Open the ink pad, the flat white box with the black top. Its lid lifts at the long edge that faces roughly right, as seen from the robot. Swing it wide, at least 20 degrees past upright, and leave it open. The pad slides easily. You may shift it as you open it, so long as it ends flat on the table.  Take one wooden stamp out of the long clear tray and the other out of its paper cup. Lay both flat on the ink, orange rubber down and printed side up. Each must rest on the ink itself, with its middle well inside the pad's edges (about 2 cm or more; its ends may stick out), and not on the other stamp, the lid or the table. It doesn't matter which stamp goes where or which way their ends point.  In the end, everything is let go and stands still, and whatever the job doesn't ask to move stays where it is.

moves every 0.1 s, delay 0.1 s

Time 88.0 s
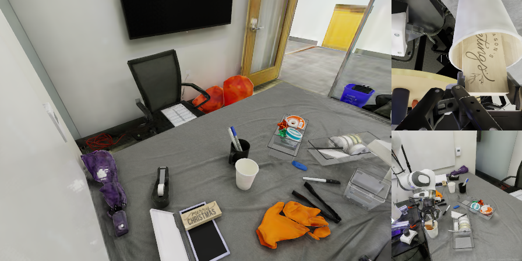C538 R694630364563577508490499599051e666483294

R507420499500498503490
R506411500501497506490
R485422496501497512490
R465436491501497517490
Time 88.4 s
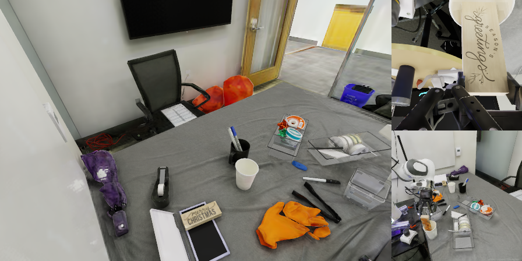C538 R696611363566575505490502599051e688483279

R442465485499496521490
R428489481497495521490
R420506478495494520490
R416514478494494518490
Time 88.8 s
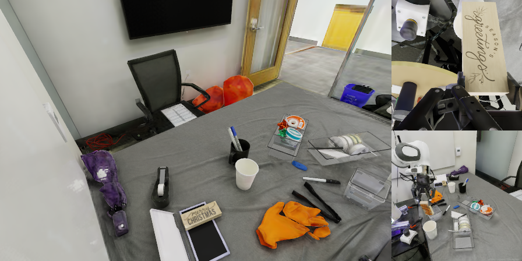C538 R679599359548587506488500599051e705489265

R413517481495494518490
R413518484496495519490
R414518485496496519490
R415519485496497518490
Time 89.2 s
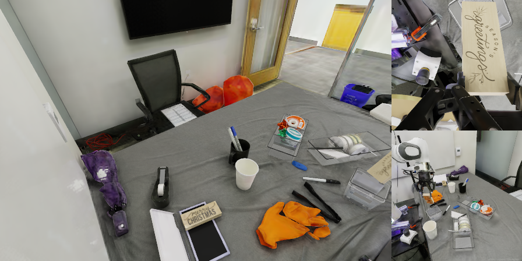C538 R653603351529596502482503598051e707489269

R415520486496497518490
R415521487496498518490
R416522488496498518490
R417522489496498517490
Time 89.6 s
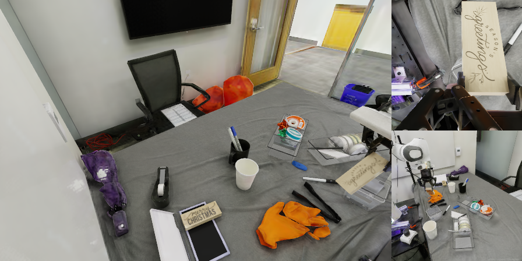C538 R623608343505600497476504597051e701487278

R417523489496498517490
R417523491496498517490
R417523494497497517490
R418523497498497517490
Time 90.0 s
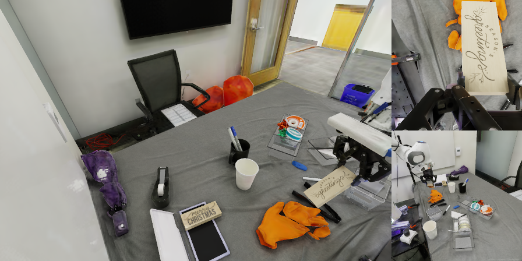C538 R596612333483598488472507596051e690484288

R418522501499498516490
R417522503501498516490
R416521506502498515490
R418517510504498515490e435513538
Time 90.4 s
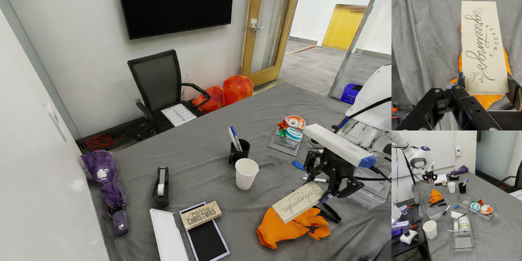C538 R573618325466592478468511594051e673484297

R431512514506499513490e454516539
R420511510504499517490e464529561
R409513504501499521490e467544579
R399515498498498524490e467560593
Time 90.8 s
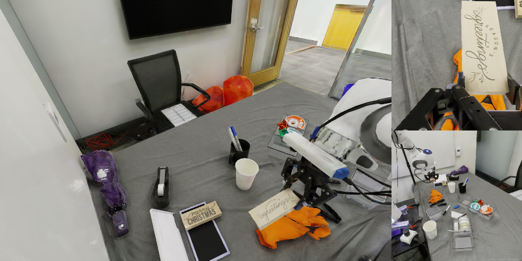C538 R559621323460589479465506593051e661487305

R394517495496498526490e465575598
R402529499495499525490
R412539508496500523490
R435548520499502518490
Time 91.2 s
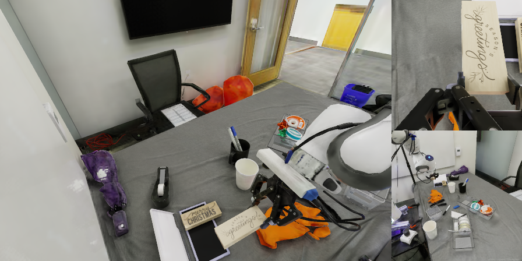C538 R532630312444578470459505591051e649506328

R452553528501504514490
R466547533504504511490
R473536536506504509490
R476520538507505508490
